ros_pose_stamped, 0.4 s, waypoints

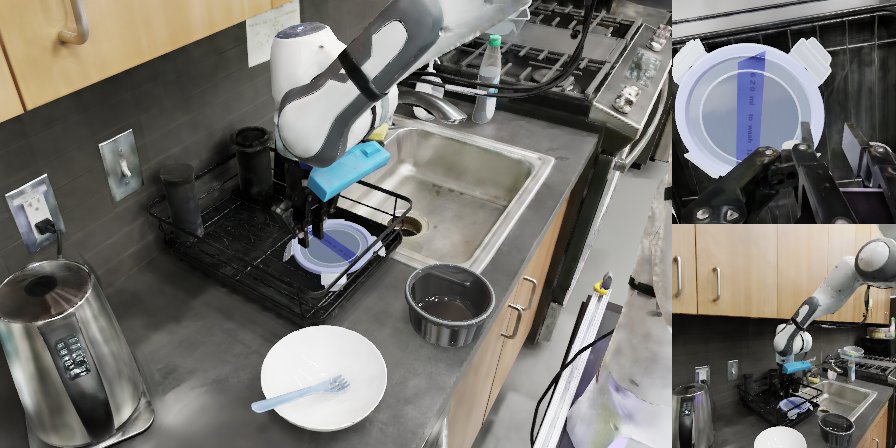R 522 -36 132, -2 -1 -100, 25 97 -2, 30. Camera 107 600 726, 40 -69 -60, -87 -50 0
pose: {position: {x: 0.5220, y: -0.0359, z: 0.1322}, orientation: {x: -0.125, y: -0.992, z: 0.007, w: 0.008}}
gripper: {position: 0.0297}

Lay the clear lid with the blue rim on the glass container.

pose: {position: {x: 0.5327, y: -0.0354, z: 0.0779}, orientation: {x: -0.129, y: -0.991, z: 0.022, w: 0.010}}
